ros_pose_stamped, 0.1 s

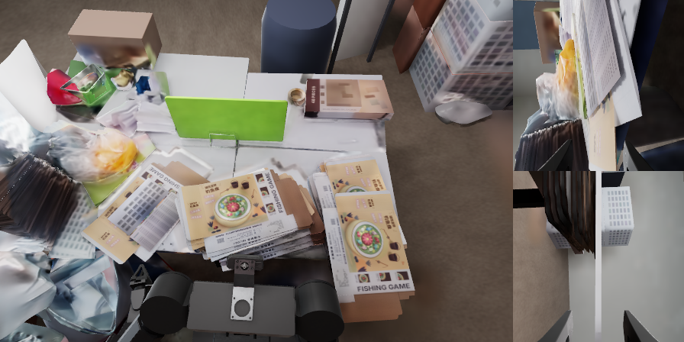R 138 -355 40, 64 -76 2, -4 -1 100, 33. L 185 463 52, 94 24 -24, -23 -6 -97, 32. Camera -101 -35 1410, 51 2 -86, 5 -100 1
right_pose: {position: {x: 0.1377, y: -0.3545, z: 0.0404}, orientation: {x: 0.663, y: 0.227, z: 0.258, w: 0.664}}
right_gripper: {position: 0.0333}
left_pose: {position: {x: 0.1850, y: 0.4632, z: 0.0522}, orientation: {x: -0.622, y: 0.481, z: -0.380, w: 0.487}}
left_gripper: {position: 0.0325}

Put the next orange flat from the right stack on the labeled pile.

right_pose: {position: {x: 0.1463, y: -0.3694, z: 0.0438}, orientation: {x: 0.658, y: 0.227, z: 0.256, w: 0.670}}
right_gripper: {position: 0.0340}
left_pose: {position: {x: 0.1850, y: 0.4631, z: 0.0521}, orientation: {x: -0.622, y: 0.481, z: -0.380, w: 0.487}}
left_gripper: {position: 0.0339}
